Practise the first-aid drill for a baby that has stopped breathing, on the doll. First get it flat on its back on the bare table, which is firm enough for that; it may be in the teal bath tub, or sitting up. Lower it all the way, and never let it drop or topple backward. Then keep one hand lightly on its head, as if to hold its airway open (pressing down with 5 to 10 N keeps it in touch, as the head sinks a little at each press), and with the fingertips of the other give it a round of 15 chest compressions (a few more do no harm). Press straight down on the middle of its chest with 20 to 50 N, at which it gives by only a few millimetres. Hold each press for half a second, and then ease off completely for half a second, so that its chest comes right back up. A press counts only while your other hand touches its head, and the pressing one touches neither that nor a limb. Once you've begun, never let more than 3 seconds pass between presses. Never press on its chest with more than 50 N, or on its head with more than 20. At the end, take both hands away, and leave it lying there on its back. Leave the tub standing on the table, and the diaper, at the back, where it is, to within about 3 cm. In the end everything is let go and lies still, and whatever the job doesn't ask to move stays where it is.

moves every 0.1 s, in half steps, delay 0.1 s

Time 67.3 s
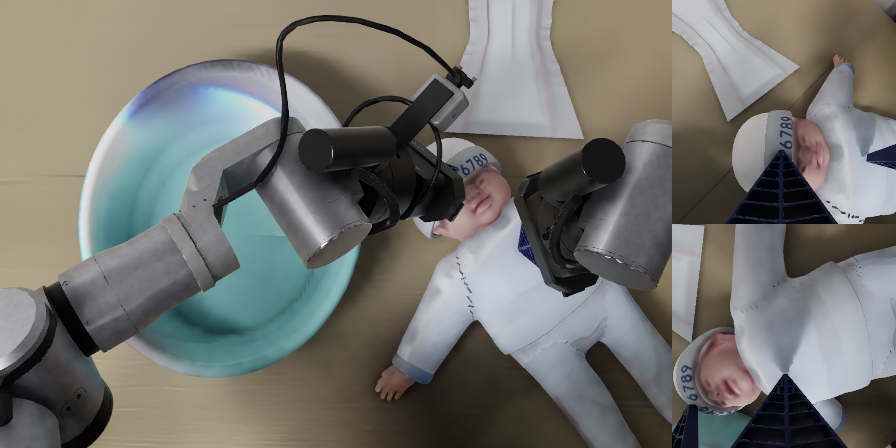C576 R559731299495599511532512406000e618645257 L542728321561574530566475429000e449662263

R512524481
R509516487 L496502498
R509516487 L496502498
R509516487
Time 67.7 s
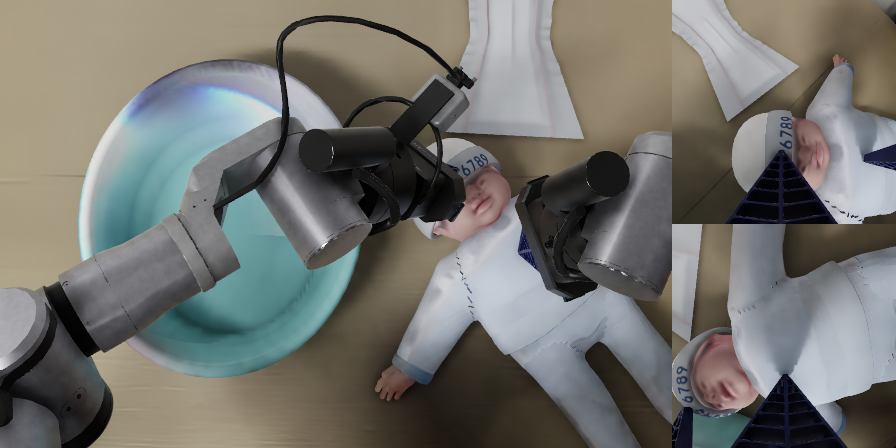C576 R559732298494599513533514407000e619645256 L542728321561574530566475429000e449662263

R509516487
R509516487
R504500496
R497484506
R499488506
R499494508
hold
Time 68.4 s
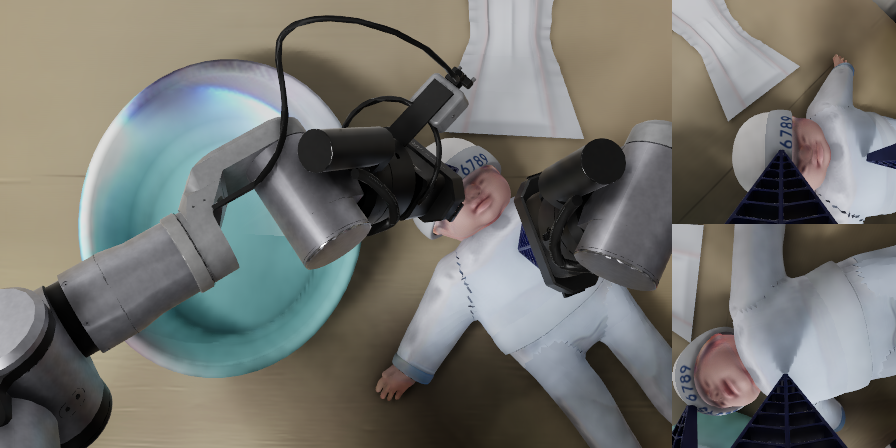C576 R559731299496599511533512406000e619645257 L542728321561574530566475429000e449662263

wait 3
R505514489
R512530481
R512524481
R509516485
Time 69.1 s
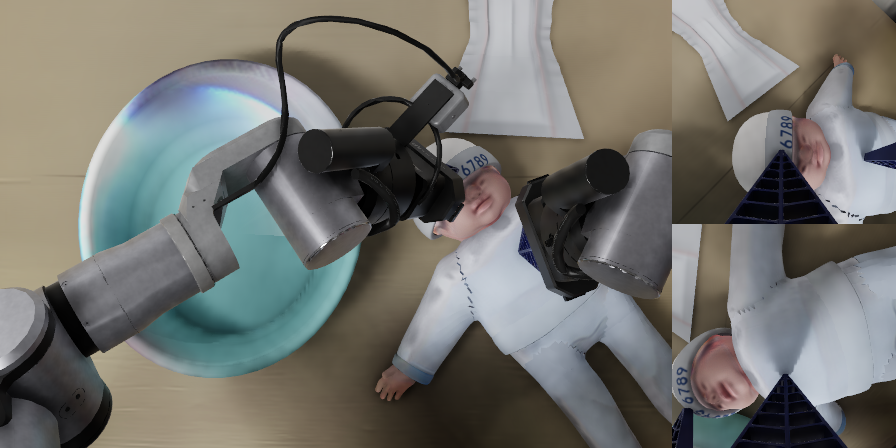C576 R559732298494599513533514407000e619645256 L542728321561574530566475429000e449662263

R509516487
R509516487
R509516485
R509516485
R504500496
R497484506
R497488506
